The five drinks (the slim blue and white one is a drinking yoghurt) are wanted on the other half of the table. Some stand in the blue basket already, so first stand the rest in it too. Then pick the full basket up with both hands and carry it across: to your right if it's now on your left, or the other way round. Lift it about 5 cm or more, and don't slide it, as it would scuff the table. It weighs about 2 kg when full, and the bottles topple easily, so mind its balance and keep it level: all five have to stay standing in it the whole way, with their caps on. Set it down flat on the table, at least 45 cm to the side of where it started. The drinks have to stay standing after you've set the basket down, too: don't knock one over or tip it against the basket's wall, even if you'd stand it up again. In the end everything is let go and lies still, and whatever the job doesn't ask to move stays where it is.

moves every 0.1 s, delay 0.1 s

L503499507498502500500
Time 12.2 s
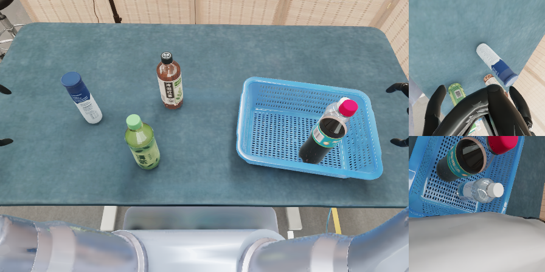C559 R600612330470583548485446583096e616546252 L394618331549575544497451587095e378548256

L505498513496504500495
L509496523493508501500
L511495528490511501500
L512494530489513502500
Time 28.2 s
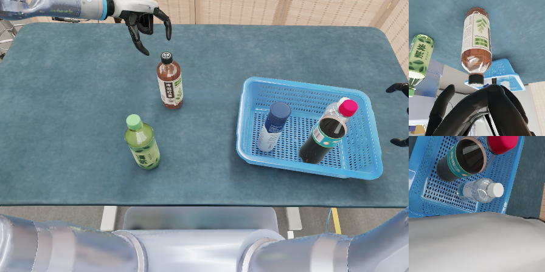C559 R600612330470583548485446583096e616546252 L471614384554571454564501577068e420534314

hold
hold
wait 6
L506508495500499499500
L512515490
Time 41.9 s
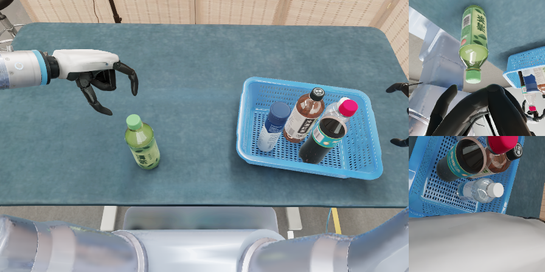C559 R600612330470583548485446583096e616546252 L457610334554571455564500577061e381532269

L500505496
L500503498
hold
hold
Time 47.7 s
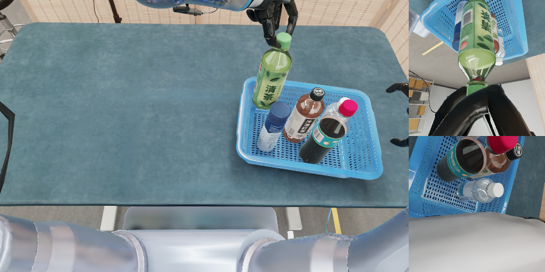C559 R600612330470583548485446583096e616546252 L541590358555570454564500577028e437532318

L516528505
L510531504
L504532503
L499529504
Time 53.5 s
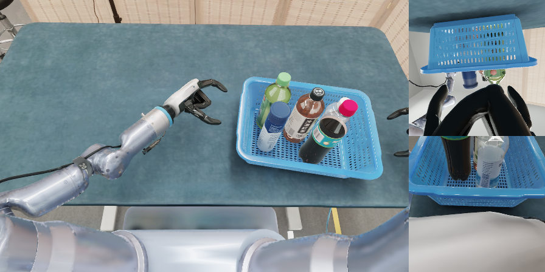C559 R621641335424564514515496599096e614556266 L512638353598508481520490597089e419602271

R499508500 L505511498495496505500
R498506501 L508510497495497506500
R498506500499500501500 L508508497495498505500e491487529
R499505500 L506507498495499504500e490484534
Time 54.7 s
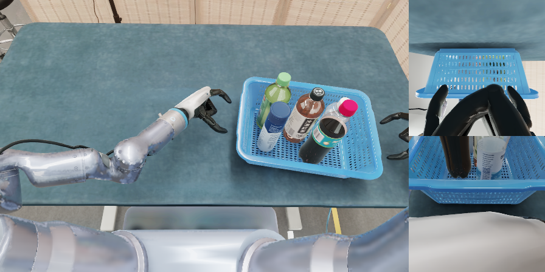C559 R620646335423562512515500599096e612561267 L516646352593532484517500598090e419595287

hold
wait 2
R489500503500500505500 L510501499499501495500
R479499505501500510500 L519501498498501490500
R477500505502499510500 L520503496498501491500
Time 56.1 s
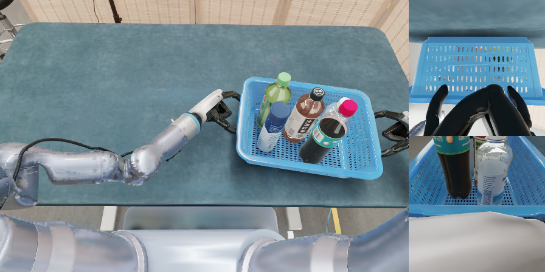C559 R609645337414550512515501599096e612561268 L526645351597518482518500598090e426595291

R495489505504500499500 L506490500503500499500
R491482505504500501500 L510484500503500498500
R488476507504499502500 L514478498e505489515
R489480507504499503500 L514480497500501497500e504490515
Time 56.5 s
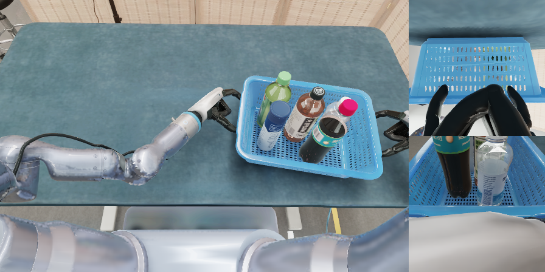C559 R610642336416552515517500598096e613558268 L526643352597520485516498599090e426594293

R487487507504497502500 L511488495500503497500
R486491505503497503500 L510492494500503497500
R486491505503497503500 L510491494501502498500
R486491505503497502500 L510491494501502498500
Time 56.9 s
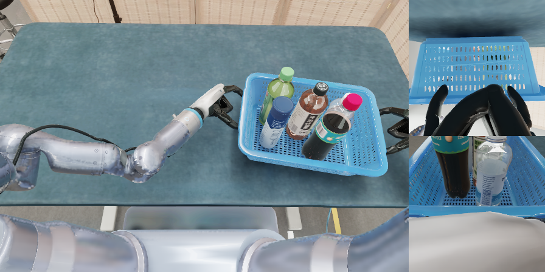C559 R610641337416552516518499598096e613555268 L526642352597520485516498599090e427592296

R487491506503497502500 L510491494500502497500
R487491506503497503500 L511491493500503497500
R487491506503496503500 L511491493500503497500
R487491506503496503500 L511491493500503497500
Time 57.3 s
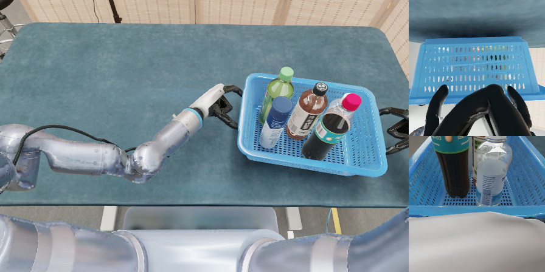C559 R610641337416552516518500598096e614555268 L526642352597520485516498599090e427592296

R487491506504497502500 L511491493500503497500
R487491505504497502500 L511491493500503497500
R487491505503497503500 L511491493501503497500
R487491505503497503500 L511491494501502497500
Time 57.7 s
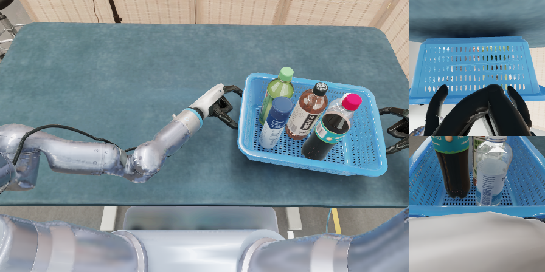C559 R610641337416553515518500598096e613555268 L526642352597520485516498599090e427592296

R487491505503497503500 L511491493501503497500
R487491505503497503500 L510491493500503497500
R487491505503497503500 L510491493500503498500
R487491505503497502500 L511491493500503498500
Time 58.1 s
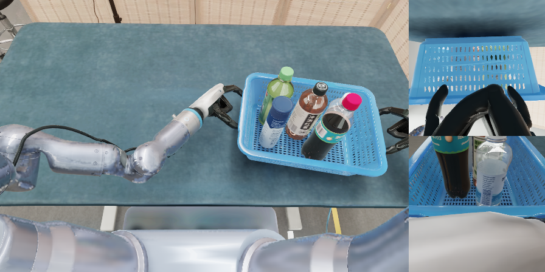C559 R610641337416552515518500598096e613555268 L526642352597520485516498599090e427592296

R488491505504497502500 L511491493501503497500
R488490506504497503500 L511491494501503497500
R487490506503497503500 L511492494501503498500
R487491505503497503500 L511492493500503498500
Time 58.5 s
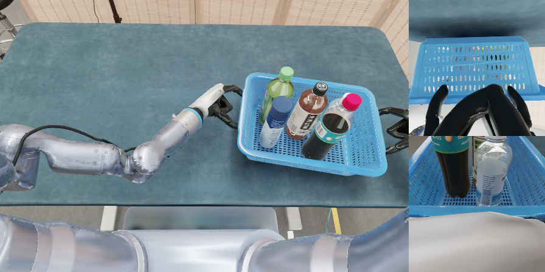C559 R610641337416552516518500598096e614555268 L526642352597519485516498599090e426592296

R488491506503497502500 L511491493500503498500
R488491506503497502500 L511490493500502497500
R488491506504497502500 L512490493501502497500
R488491506504497503500 L512490494501503497500
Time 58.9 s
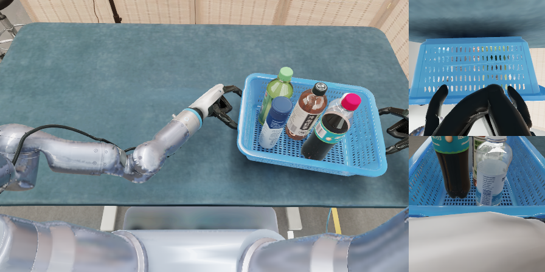C559 R610641337416553515518500598096e614555268 L526642352597520485516498599090e426592296

R487491505503497503500 L511491494501503497500
R487490505503497503500 L511491493501503497500
R487491505504497503500 L511491493501503497500
R487491505504497503500 L511491493501503498500
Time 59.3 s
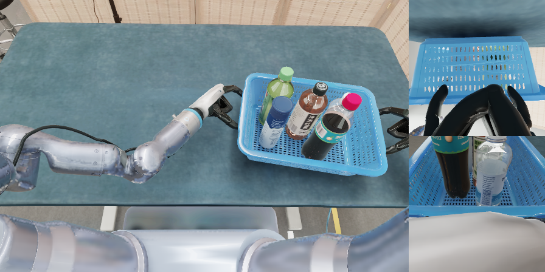C559 R610641337416553516518500598096e614555268 L526642352597519485515498599090e427592296

R487491505503497502500 L511491493500503498500
R488491505503496502500 L511491493500503497500
R488491506503497503500 L511490494501503497500
R487491506504497502500 L511491494501503498500
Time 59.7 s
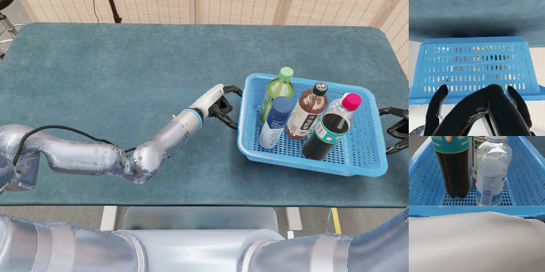C559 R610641337416552515518500598096e614555268 L526642352597519485515498599090e427592296

R487491506504497502500 L511491494501503498500
R487490506503497503500 L511491494501503497500
R487490506503497503500 L511491494500503497500
R487491506503497503500 L511491493501503498500
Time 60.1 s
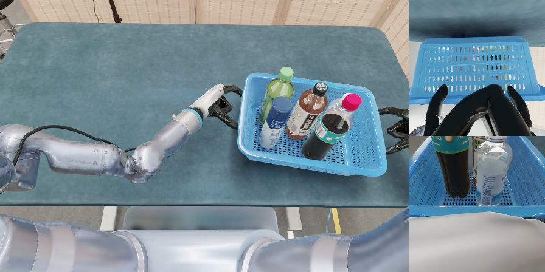C559 R610641337416553515518500598096e614555268 L526642352597519485516498599090e427592296

R487491505503497503500 L511491493501503498500
R488491505503497503500 L511490493500502497500
R488491505503497503500 L511490493500503497500
R488491505504497502500 L511490493501503497500
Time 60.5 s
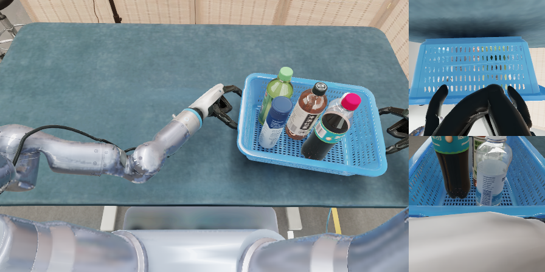C559 R610641337416552515518500598096e614555268 L526642352597520485515498599090e427592296

R488492505504497502500 L512491493501503497500
R488491506503497503500 L511491493500503497500
R487490506503497503500 L511491493500502497500
R487490506504497503500 L511491493500502497500
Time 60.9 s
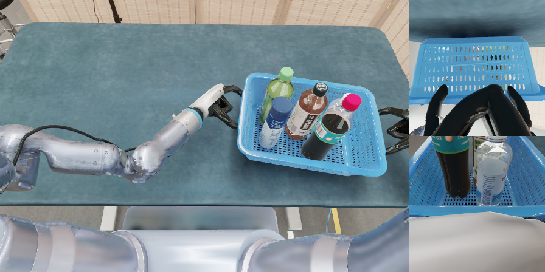C559 R610641337416553515518500598096e614555268 L526642352597520485516498599090e427592296

R488491506504497503500 L511491493500503497500
R487491506503497503500 L511491493500503497500
R488490505503497502500 L511491493500503497500
R487483505504497502500 L511484493500503497500
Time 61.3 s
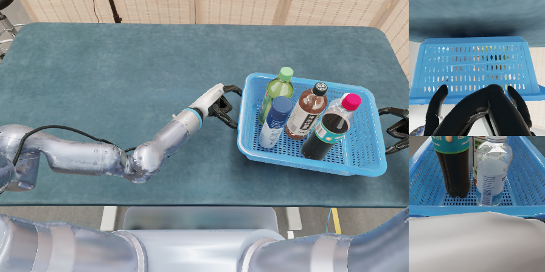C559 R610641337416552515518500598096e614554268 L526642352597520485515498599090e426591296

R486476506504497503500 L510476493500503497500
R483469507504496503500 L506469493501502497500
R479466508504496502500 L502467493501501497500e491483513
R472469509503496503500 L495469493500501497500e487482512
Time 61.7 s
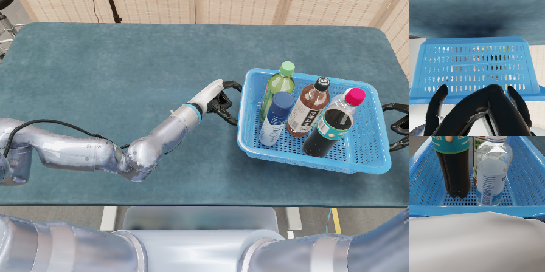C559 R608634336417553515517500599096e614547268 L525634352597520486515498599090e422588298

R467472509503495503500 L490473493
R461477510504495503500 L484479492501500497500
R458480510504494503500 L481483490
R455484510503494504500 L478487491501500498500
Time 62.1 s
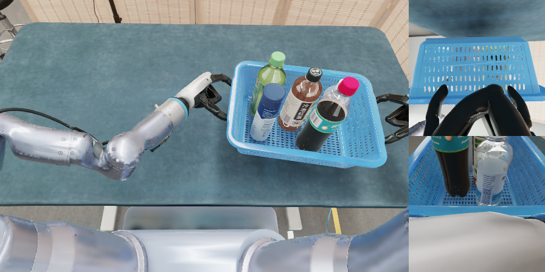C559 R600629337416553513515500599096e614540269 L516629350597519488513499599090e415583299

R454486511504494503500 L477487491501500498500
R454487510504494504500 L477489491501499497500
R454487509504494504500 L477489491502499497500
R453488509504494503500 L477490492502500497500
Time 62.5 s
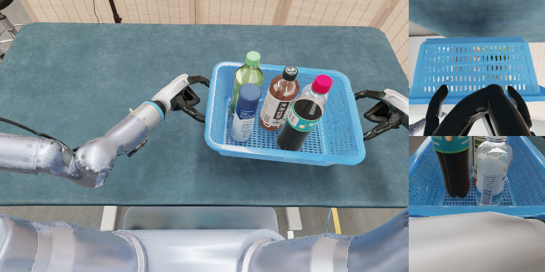C559 R588628339416553509511500599096e613538271 L503629348598520492509499600090e405580293

R453488509503495503500 L477490493501500497500
R453489509503495504500 L477490492501500498500
R453489508503494504500 L478490492502500498500
R453489508503494504500 L478490492502500497500
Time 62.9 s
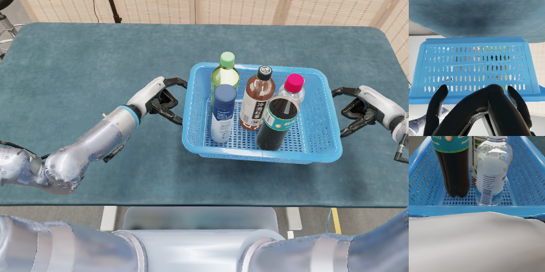C559 R574628340415553506507500600096e612538273 L490628347598520495505499600090e396576286

R453488508503495504500 L478490492502500498500
R453488508503495504500 L477491492502500498500e485485486
R453488507503495504500 L478490492501500498500
R452488508503495504500 L478491493502500499500
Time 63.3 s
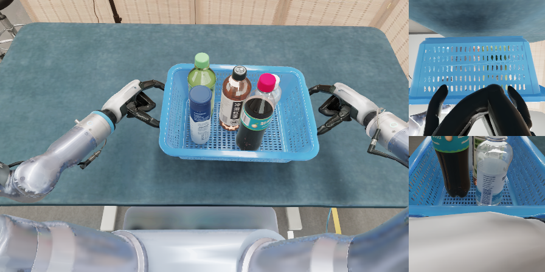C559 R561628342415553502503500600096e611541277 L476628345598519499501499600090e389571279

R453487508503494504500 L478491493502500498500
R452487507503494504500 L478492493502500498500
R452487506503495504500 L478492493502500499500
R452487506503495504500 L478492493
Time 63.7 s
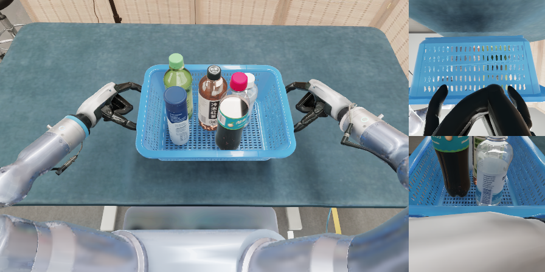C559 R548629344415553499498500600096e608544283 L463628343598518504496499600090e384565272

R452486506503495504500 L478492493502500499500
R452486506503495504500 L478493493
R452486506503495504500 L478493494502500499500
R452486506503495504500 L479492495503500500500
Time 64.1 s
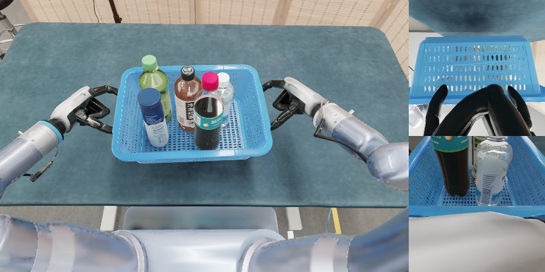C559 R533629345416553495494500600096e603549291 L448628340598518508492500600090e381559266

R453486505503495505500 L479491495503500499500
R452486504502494505500 L479491495503501499500
R453487505502494504500 L479491495504501499500
R453487505503494503500 L480490496504500500500
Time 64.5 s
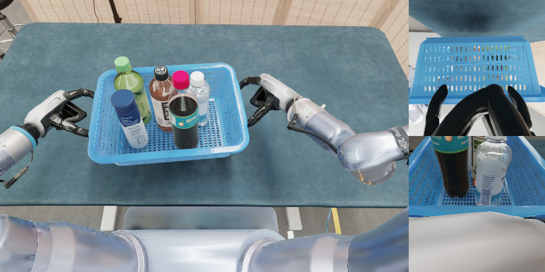C559 R521628347415552492491500600096e597552297 L436629339598518511489501599090e380554263

R453488503503495503500 L481489496504500500500
R453488503502495504500 L481488497504501499500
R453487503502495505500 L480489497504501498500
R454489503502495504500 L481490497504501498500
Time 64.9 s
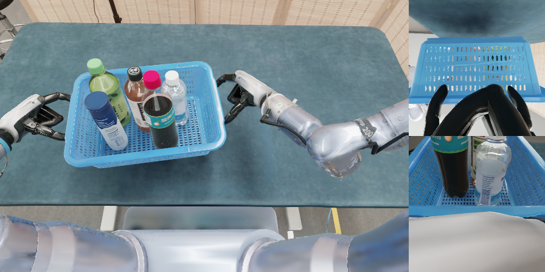C559 R507628349416553489487499599096e588556304 L423629336597519515484501599090e379552261

R455491502502495503500 L482492497504501499500
R460497502502495504500 L488499498504501499500
R465503502502496504500 L492504499505501499500
R474510500502496503500 L501510499504502498500
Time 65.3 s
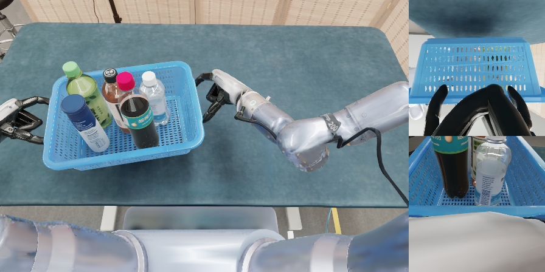C559 R494632350416552486483499599096e579561308 L410633335596521519480501598090e379554260

R480513499502497503500 L506513500504503497500
R486514498502498503500 L512513501504504497500
R489511498502498503500 L515510502504504498500
R490502500502498503500 L516501503504504497500
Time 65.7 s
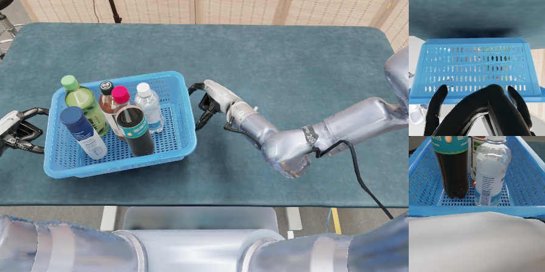C559 R491641350416552486482499598096e575568307 L408642334596521520480500598091e381562260

R492500500501498503500 L514498502503504497500
R493500499501498503500 L512498502503504497500
R494501499500498502500 L511499501503504497500
R493497499 L510494503504503497500
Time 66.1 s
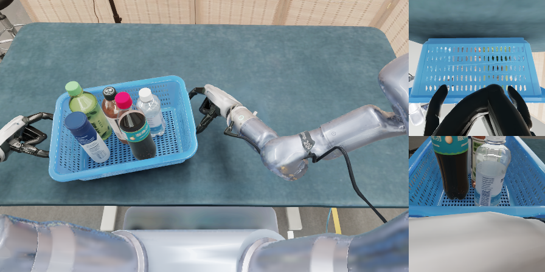C559 R492644350416551485482500598096e575570306 L408645334596520519480501598091e382566261

R495496500 L509496502502503498500
R496498501 L507499501501503498500
R497500501500499502500 L506501500501502498500
R498501501 L504503499
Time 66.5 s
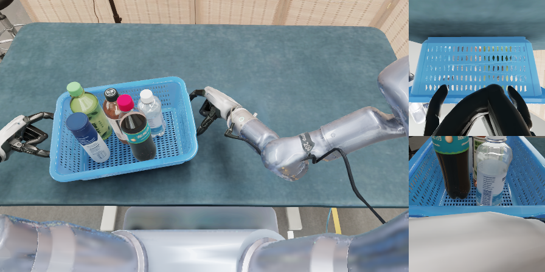C559 R492645350415551484481500598096e575571306 L408645334597518518482500598091e383568262

R498500501 L502503500
L502502499
hold
hold
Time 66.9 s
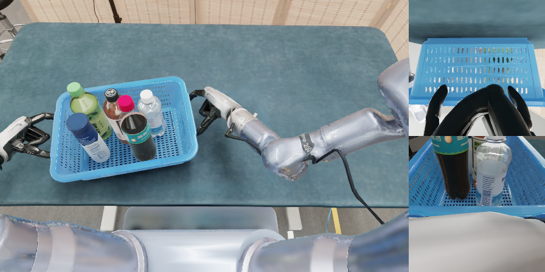C559 R491646350415550483481500598096e575572305 L409646334597517517482500598091e384570262

hold
R502500500 L498502499
R505501501 L496503499
R510503502500500497500 L491503498499501503500
R516505504501500495500 L488503498499501504500
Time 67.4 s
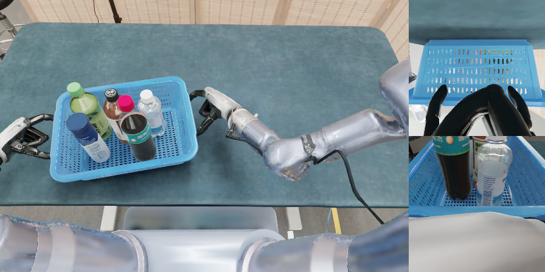C559 R492646350415550483480500598096e576571305 L408647334597518517483500599091e384570262

R520501504501500493500 L481500498499500507500
R521498504502500491500 L481498497498500509500
R516496505502501493500 L485497497498499507500
R516489504501501493500 L483489497498499507500
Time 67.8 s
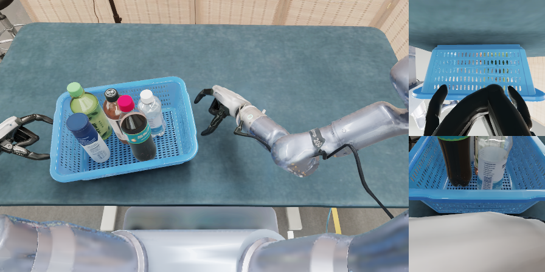C559 R499646351420558484480500598096e578567306 L402647333595527515484500599091e382566262

R520481504501501491500 L480481496498499509500
R514485505502501494500 L483486499500499506500
R505494503 L493496499
hold
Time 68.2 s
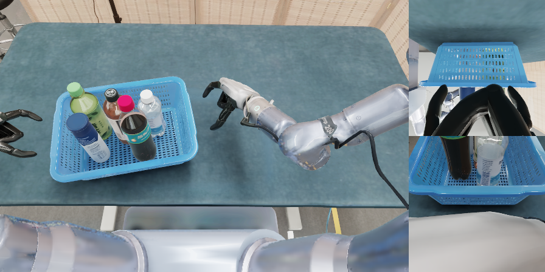C559 R504641352426565485480500598096e579560308 L396641332592536515484500599091e380558261

R502500501
R502500501
hold
hold
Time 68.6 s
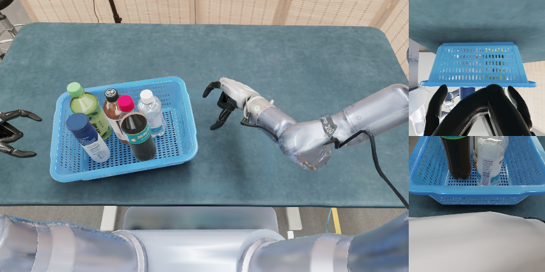C559 R504641352426565485480500598096e579560308 L396641332592536515484500599091e380558261

hold
hold
hold
hold
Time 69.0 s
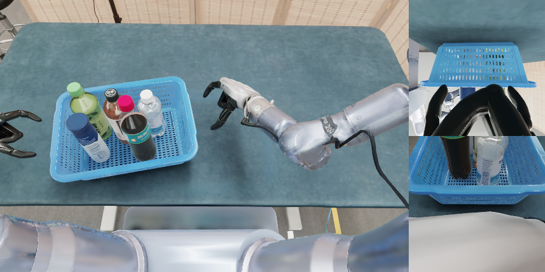C559 R504641352426565485480500598096e579560308 L396642332592536515484500599091e380558261

hold
hold
hold
hold
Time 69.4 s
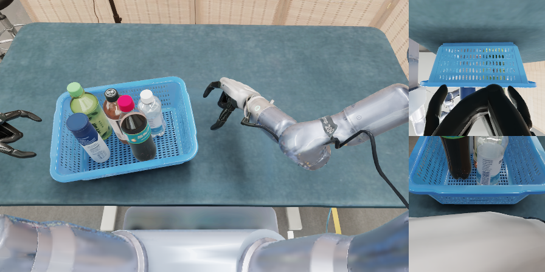C559 R504641352426565485480500598096e579560308 L396642332592536515484500599091e380558261

done
